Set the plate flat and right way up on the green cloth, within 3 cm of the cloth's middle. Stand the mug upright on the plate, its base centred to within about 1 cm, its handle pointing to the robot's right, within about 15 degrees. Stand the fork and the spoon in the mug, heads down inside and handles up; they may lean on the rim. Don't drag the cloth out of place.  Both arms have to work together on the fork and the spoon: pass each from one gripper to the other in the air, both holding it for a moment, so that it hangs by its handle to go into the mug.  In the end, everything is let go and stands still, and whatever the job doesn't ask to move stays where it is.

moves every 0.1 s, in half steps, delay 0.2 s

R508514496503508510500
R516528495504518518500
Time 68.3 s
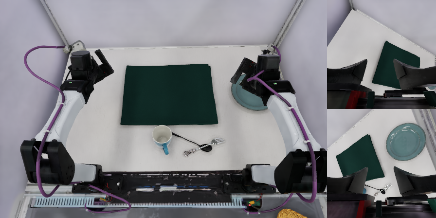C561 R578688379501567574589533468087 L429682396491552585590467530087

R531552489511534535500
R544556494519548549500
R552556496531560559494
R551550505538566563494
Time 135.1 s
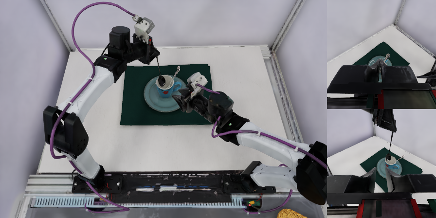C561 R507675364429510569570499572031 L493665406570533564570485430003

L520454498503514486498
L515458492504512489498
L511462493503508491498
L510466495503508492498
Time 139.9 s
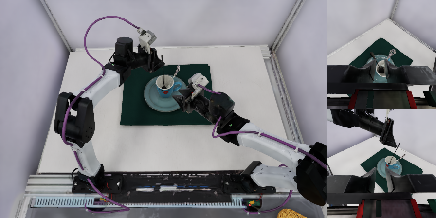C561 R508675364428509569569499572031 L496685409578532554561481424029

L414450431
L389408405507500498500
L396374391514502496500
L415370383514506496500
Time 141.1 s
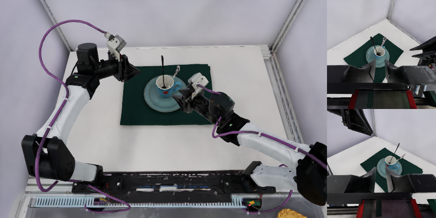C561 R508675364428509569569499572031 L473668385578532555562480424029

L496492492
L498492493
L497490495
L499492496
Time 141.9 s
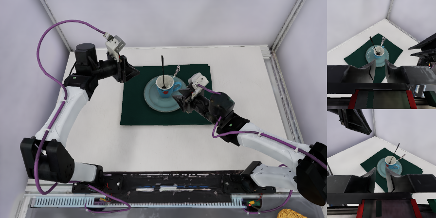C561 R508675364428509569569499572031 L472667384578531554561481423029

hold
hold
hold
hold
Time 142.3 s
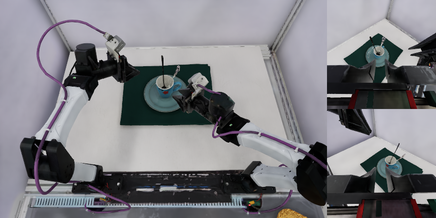C561 R508675364428509569569499572031 L472667384578531554561481423029

hold
hold
hold
hold
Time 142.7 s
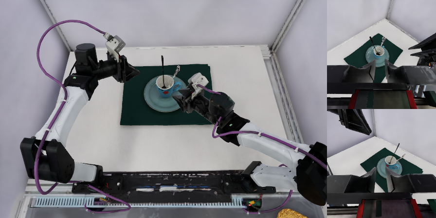C561 R508675364428509569569499572031 L472667384578531554561481423029

hold
hold
hold
hold
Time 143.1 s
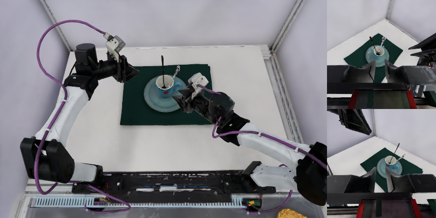C561 R508675364428509569569499572031 L472667384578531554561481423029

done
